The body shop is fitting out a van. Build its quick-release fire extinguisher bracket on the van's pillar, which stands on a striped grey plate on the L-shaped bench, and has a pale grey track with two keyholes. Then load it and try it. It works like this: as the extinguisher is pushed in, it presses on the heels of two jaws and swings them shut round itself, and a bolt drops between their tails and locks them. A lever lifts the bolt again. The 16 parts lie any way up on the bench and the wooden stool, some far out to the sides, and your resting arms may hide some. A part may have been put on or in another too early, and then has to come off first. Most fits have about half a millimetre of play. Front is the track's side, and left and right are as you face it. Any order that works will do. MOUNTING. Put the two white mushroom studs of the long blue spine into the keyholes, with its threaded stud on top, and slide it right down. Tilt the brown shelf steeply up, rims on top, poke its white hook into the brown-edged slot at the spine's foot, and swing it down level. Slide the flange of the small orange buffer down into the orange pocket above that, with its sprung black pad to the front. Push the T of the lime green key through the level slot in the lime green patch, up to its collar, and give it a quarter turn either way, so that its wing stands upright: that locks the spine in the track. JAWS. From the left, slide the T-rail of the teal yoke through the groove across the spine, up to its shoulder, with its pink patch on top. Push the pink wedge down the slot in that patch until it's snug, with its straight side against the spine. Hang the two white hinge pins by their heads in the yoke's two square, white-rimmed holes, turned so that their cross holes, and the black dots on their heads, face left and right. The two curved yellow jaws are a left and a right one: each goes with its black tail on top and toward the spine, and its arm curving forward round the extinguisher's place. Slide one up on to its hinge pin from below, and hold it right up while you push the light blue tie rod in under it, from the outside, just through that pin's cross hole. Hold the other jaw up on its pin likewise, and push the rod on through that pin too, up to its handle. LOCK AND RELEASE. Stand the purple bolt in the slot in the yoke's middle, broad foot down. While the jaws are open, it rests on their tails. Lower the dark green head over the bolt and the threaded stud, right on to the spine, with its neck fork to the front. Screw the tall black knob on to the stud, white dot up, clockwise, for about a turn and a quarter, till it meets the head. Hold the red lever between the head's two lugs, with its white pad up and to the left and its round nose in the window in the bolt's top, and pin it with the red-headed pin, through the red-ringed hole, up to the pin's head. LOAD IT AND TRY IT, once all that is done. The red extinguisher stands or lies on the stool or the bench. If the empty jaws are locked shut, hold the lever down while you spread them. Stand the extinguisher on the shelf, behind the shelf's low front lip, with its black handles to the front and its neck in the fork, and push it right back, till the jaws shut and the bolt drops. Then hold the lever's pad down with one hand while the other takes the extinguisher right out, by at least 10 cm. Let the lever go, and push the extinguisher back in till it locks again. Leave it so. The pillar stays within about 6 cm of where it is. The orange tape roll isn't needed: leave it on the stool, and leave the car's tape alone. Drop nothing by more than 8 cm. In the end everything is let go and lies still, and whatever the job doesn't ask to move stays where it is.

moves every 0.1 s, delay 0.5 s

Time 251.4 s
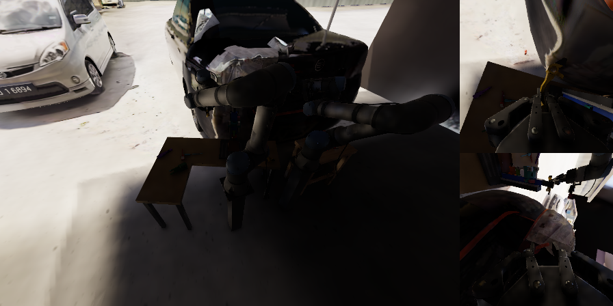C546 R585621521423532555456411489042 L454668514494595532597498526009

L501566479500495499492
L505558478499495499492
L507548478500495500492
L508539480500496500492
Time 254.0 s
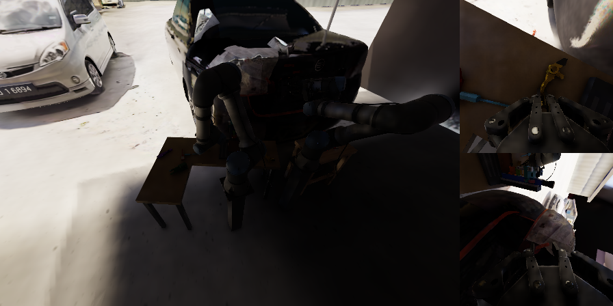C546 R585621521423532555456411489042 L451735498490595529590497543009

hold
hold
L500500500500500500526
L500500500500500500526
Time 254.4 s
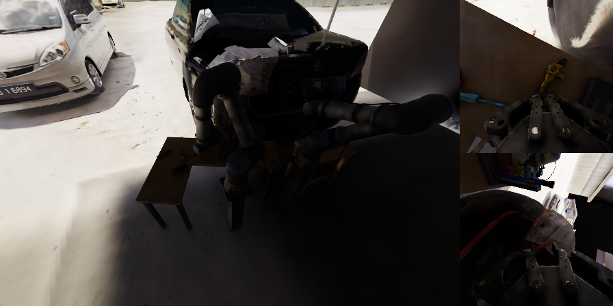C546 R585621521423532555456411489042 L450735499490595529590497543009

L500500500500500500526
L500500500500500500515
hold
hold
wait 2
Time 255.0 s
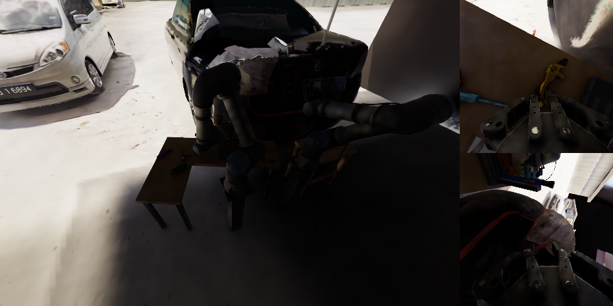C546 R585621521423532555456411489042 L450735499490595529590497543026

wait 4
L501487496
L503473492
L504463489
L504464489
L503478493
L501491496
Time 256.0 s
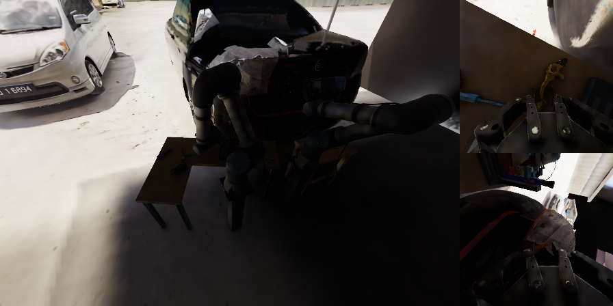C546 R585621521423532555456411489042 L451735498490595528590497543035

hold
hold
hold
hold
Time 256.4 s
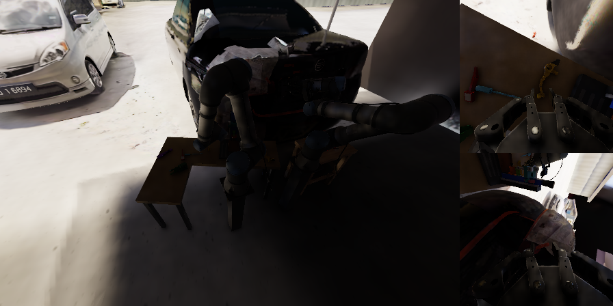C546 R585621521423532555456411489042 L452722495489595529590497543035

L499501499500498499500
L494501498499494498500
L486502497498487496500
L477502495497480495500
L471502492497474494500
L466502489496469493500
L463502487495466493500
L461501486495464493500
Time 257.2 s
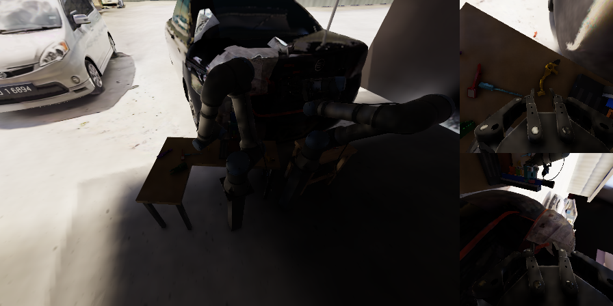C546 R585621521423532555456411489042 L451722494490596528588496547035

L461500484495463493500
L462499483495463494500
L464498482495464495500
L467497482495466496500
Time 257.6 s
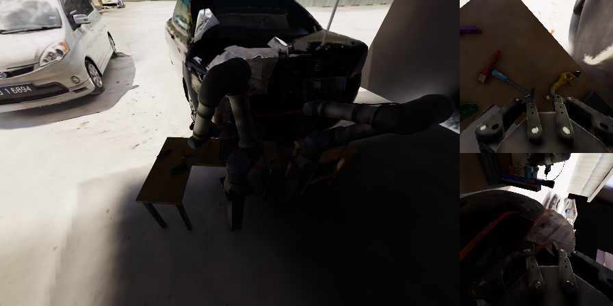C546 R585621521423532555456411489042 L440723491490597520567492574035

L471497483496470496500
L476497485496475497500
L482497488497481498500
L489498492498488499500
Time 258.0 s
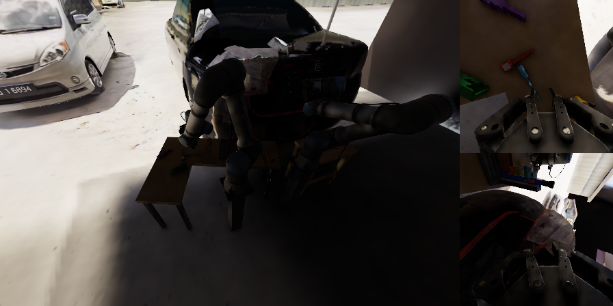C546 R585621521423532555456411489042 L426723485491599509526494596035

L495499497499495500500
hold
hold
hold
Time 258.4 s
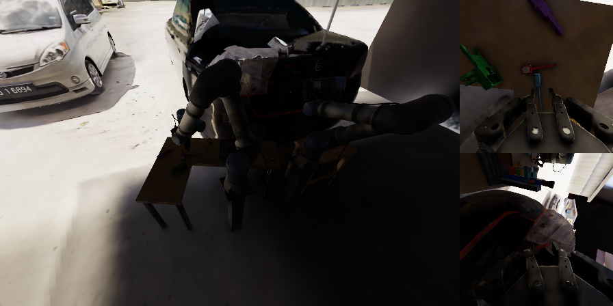C546 R585621521423532555456411489042 L416722479494600501490499599035

hold
L499514500
L497541500
L498553499500501501500
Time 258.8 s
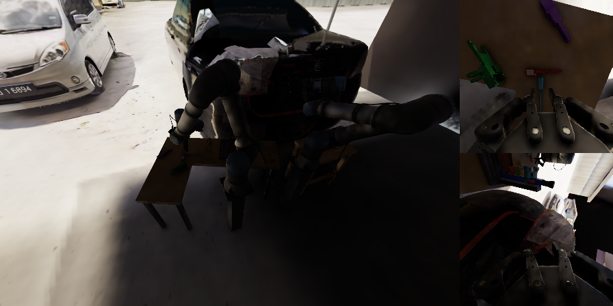C546 R585621521423532555456411489042 L414722478494600499482500598035

L499535499
L501511499
hold
hold
hold
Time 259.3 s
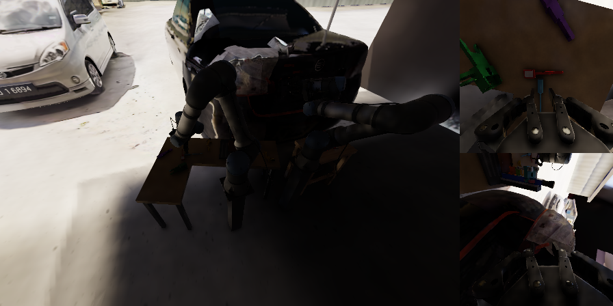C546 R585621521423532555456411489042 L414730478494600499483500598035

L500499500500500500466
L500499500500500500466
L500499500500500500466
L500500500500500500482
L500500500500500500485
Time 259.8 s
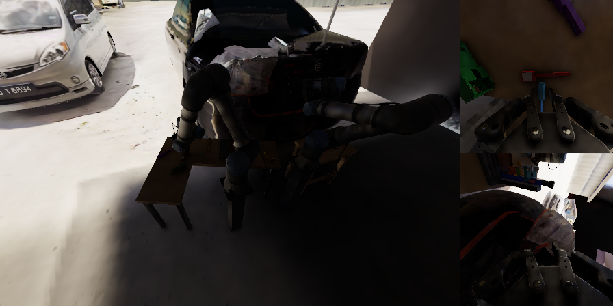C546 R585621521423532555456411489042 L414736478493600499483500599035

L500500500500500500485
L500500500500500500485
hold
hold
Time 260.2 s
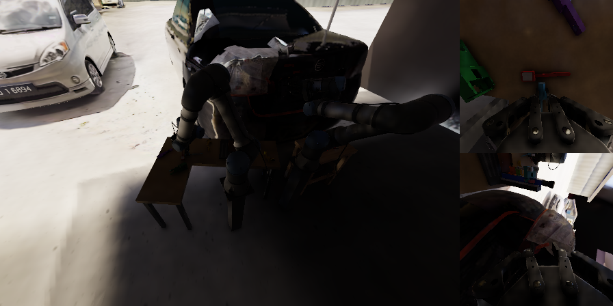C546 R585621521423532555456411489042 L414736478493600499483500599016

hold
hold
L500488500
L500475499
L500466500
L499466500
L499479500
L499490500
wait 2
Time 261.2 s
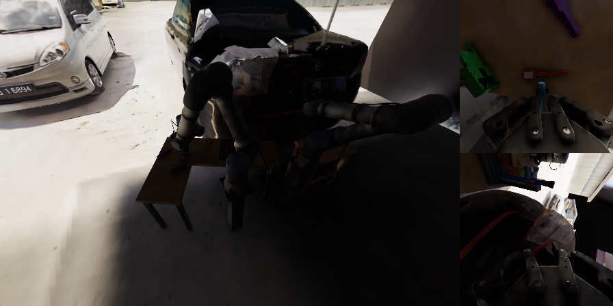C546 R585621521423532555456411489042 L414729478493600499483500599015

L500497502500501501490
L504489509500506500490
L510477518500513500490
L517463527499522499490
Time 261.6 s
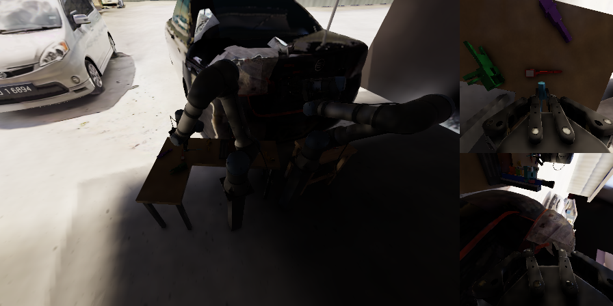C546 R585621521423532555456411489042 L414723478493600499483500599015

L524451534499528500490
L533440538499534499490
L543431538499538499490
L553422536499542499490
L563416531499544499490
L571413524500545499490
